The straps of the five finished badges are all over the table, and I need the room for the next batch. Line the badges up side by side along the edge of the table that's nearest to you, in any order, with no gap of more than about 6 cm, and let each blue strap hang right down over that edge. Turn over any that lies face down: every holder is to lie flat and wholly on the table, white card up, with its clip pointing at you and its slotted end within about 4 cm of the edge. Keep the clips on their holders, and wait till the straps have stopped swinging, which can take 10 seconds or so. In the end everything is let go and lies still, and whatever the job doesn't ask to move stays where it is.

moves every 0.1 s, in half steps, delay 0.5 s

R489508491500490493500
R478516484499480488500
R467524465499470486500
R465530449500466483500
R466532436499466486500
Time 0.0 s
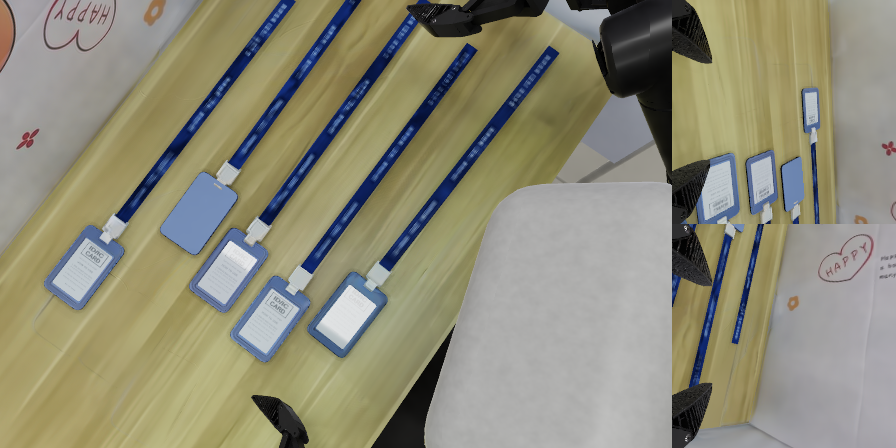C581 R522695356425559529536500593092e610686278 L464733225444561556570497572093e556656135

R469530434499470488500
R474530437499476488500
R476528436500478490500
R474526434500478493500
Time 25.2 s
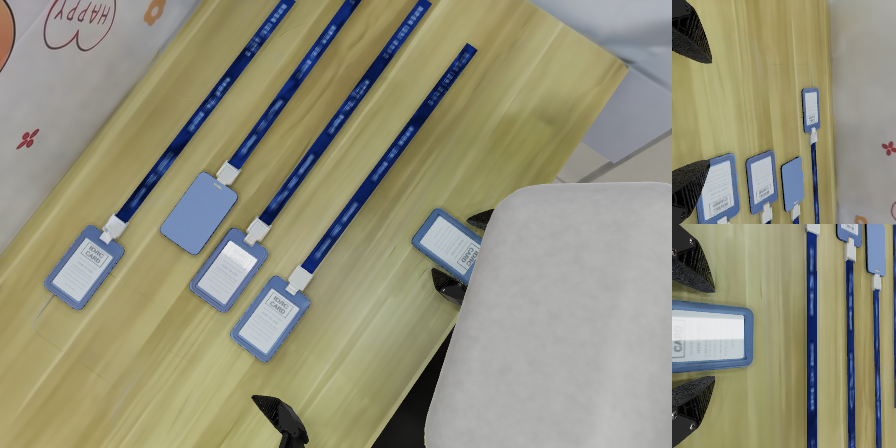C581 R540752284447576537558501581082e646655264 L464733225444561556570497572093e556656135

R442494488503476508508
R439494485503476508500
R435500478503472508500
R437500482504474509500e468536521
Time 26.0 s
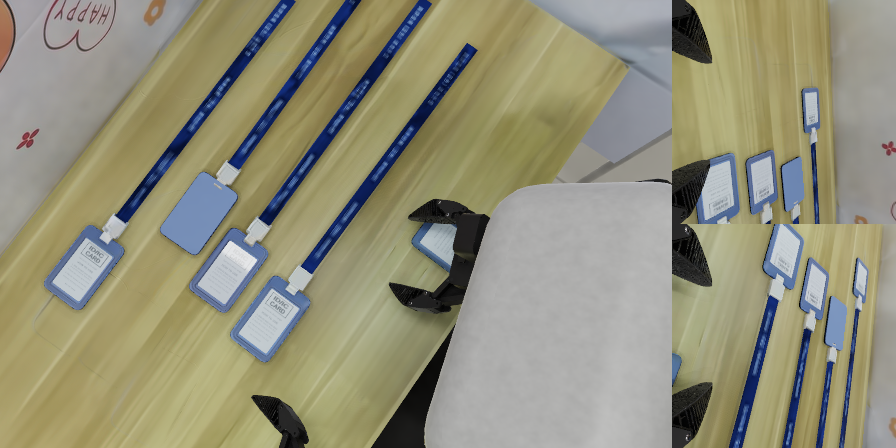C581 R518746279428567516526505596092e642663278 L464733225444561556570497572093e556656135

R438502473502468503500
R447496482504474505500
R450498482504472502500
R444502471504464499500
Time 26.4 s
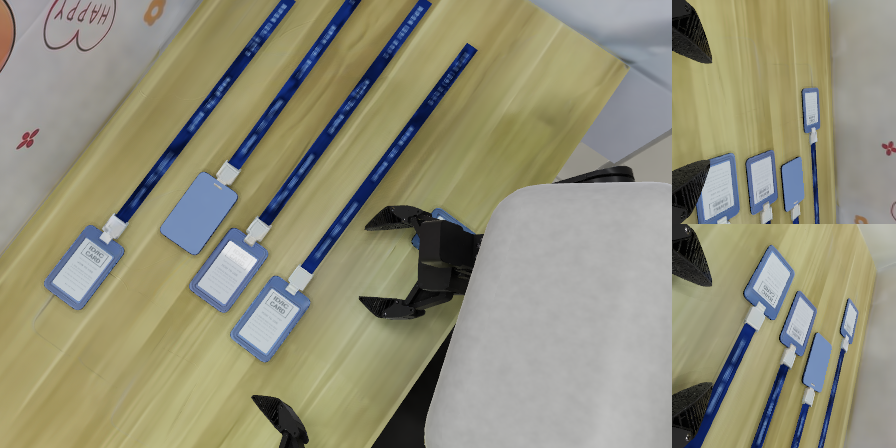C581 R507746275423564504509504600092e635670282 L464733225444561556570497572093e556656135

R435496476507460500500
R441498476506460498500
R449498475506460495500
R456498477508462494500
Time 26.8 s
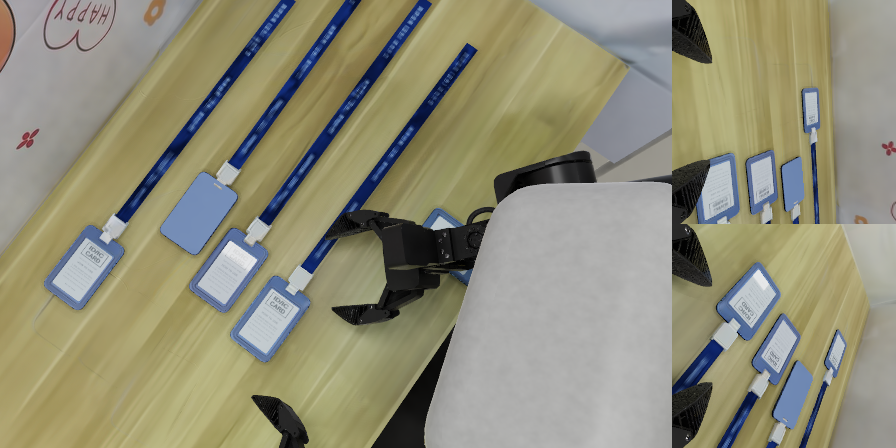C581 R495746270422561489488503599092e625677290 L464733225444561556570497572093e556656135

R471494484506478498500
R477496485506478495500
R485502476506470491500
R478494487505478496500
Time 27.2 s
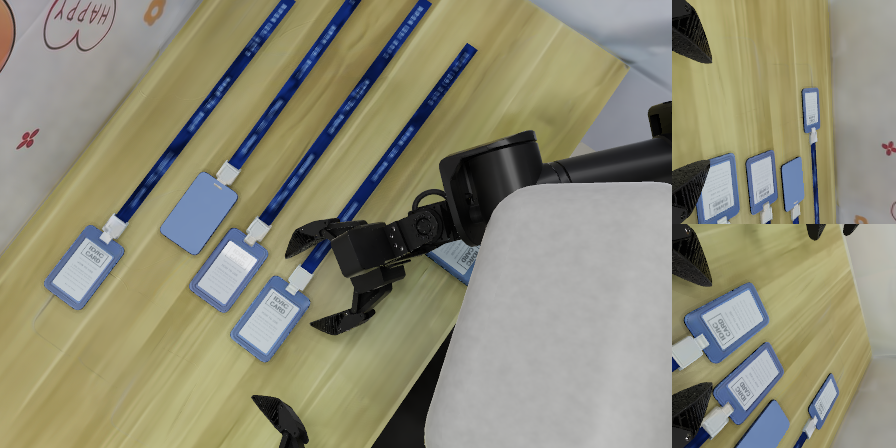C581 R484747263429564469461500592092e611682299 L464733225444561556570497572093e556656135

R487498489506480495500e455500513
R495500484506478491500
R489494485505480494500
R491496491505484496500
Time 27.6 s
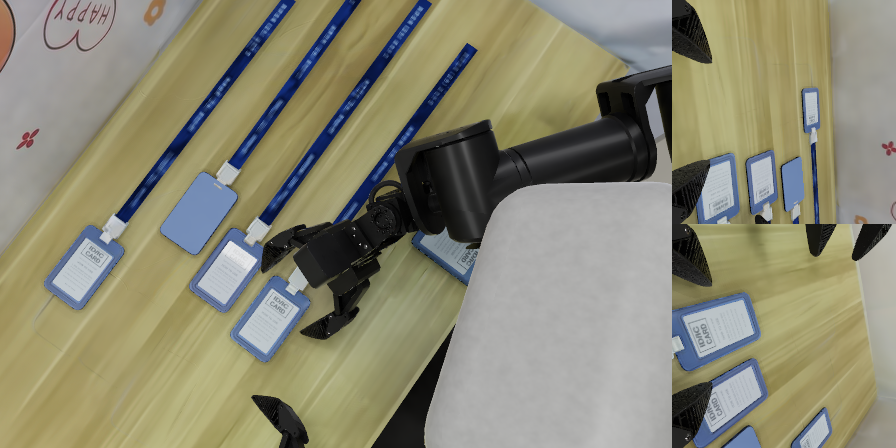C581 R479747259439568459443499582092e598683306 L464733225444561556570497572093e556656135

R497498492504486495500
R497498492504486495500
R496494491505486496500
R497496492504486495500
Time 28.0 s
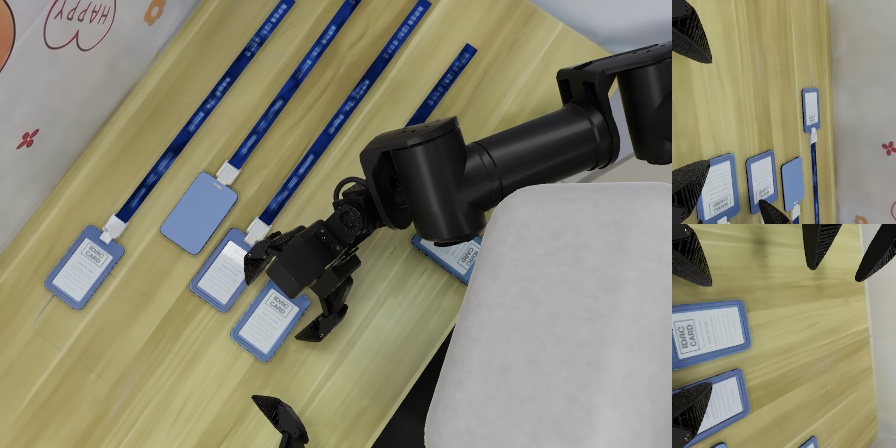C581 R477746256449572453431499573092e588683310 L464733225444561556570497572093e556656135

R499498491504490495500
R499500498
hold
hold
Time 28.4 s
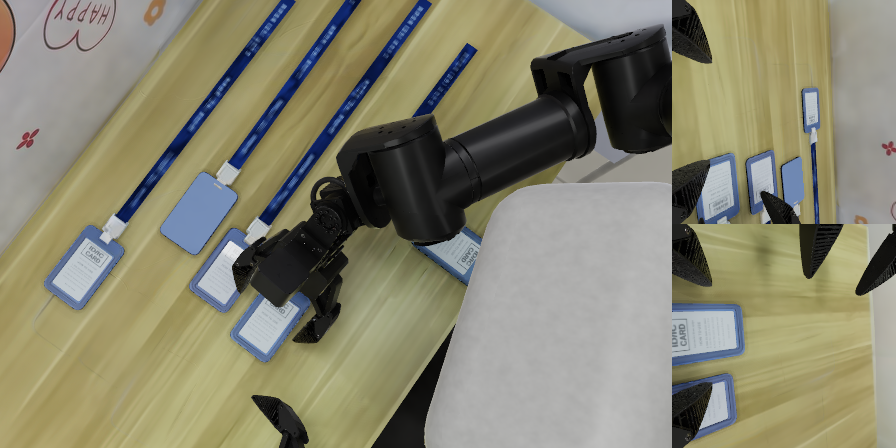C581 R476745254457575450424499565092e582682313 L464733225444561556570497572093e556656135

hold
R502530499500496500488
R502558496500494500488
R506560501500498497489
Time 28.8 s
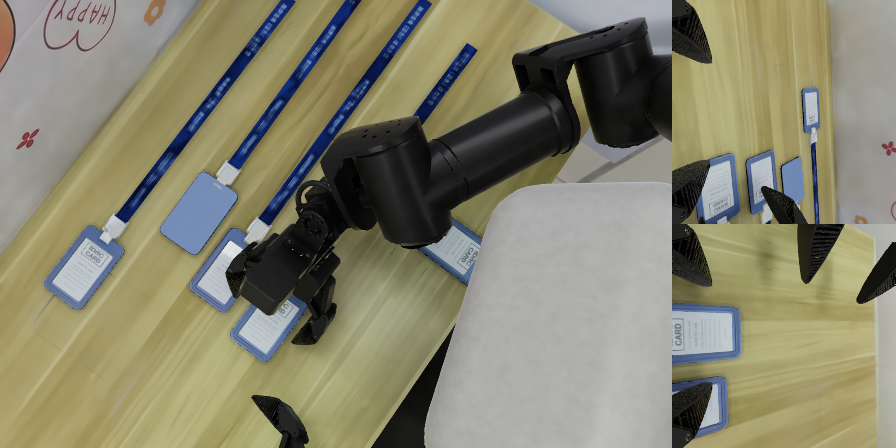C581 R475745253461577449421500561092e577681314 L464733225444561556570497572093e556656135

R503540500499500498495
R502522499500500500495
R503514500
R500506497500500500490
